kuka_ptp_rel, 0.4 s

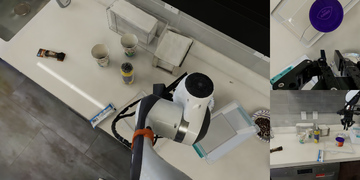R joints -6 -2 7 -131 -2 131 76, 522 2 175, 3 -3 -100, 96 26 2, 23. Camera 298 95 959, 31 11 -94, 35 -94 1

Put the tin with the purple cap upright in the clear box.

PTP_REL {A1 0.75, A2 1.67, A3 0.94, A4 0.04, A5 -1.21, A6 2.60, A7 -13.04}
GRIP(57.6)
